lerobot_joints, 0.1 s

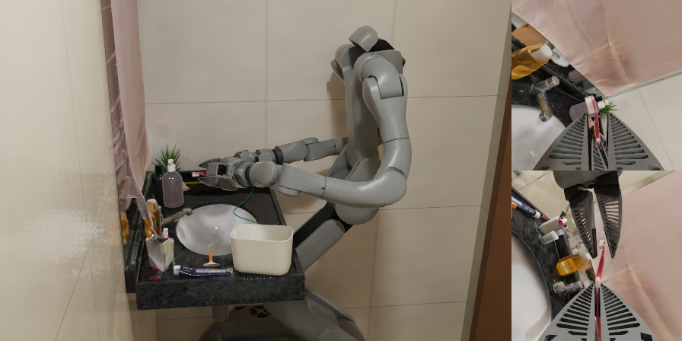R joints -117 -6 -20 -124 -73 -1 7, 503 6 173, 92 37 -9, 22 -34 91, 5. L joints 92 30 -10 -111 -106 57 11, 527 75 207, 59 -77 -24, -16 -40 90, 32. Camera 534 1786 836, -10 -93 -34, -99 10 0
{"right_j1.pos": -116.6, "right_j2.pos": -6.1, "right_j3.pos": -20.2, "right_j4.pos": -124.3, "right_j5.pos": -72.5, "right_j6.pos": -1.2, "right_j7.pos": 7.1, "right_grip.pos": 4, "left_j1.pos": 91.9, "left_j2.pos": 29.6, "left_j3.pos": -10.1, "left_j4.pos": -111.2, "left_j5.pos": -106.3, "left_j6.pos": 57.4, "left_j7.pos": 10.5, "left_grip.pos": 27}

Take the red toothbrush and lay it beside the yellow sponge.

{"right_j1.pos": -116.6, "right_j2.pos": -6.1, "right_j3.pos": -20.2, "right_j4.pos": -124.3, "right_j5.pos": -72.5, "right_j6.pos": -1.2, "right_j7.pos": 7.1, "right_grip.pos": 0, "left_j1.pos": 92.7, "left_j2.pos": 30.1, "left_j3.pos": -11.0, "left_j4.pos": -111.6, "left_j5.pos": -107.1, "left_j6.pos": 58.0, "left_j7.pos": 10.5, "left_grip.pos": 28}
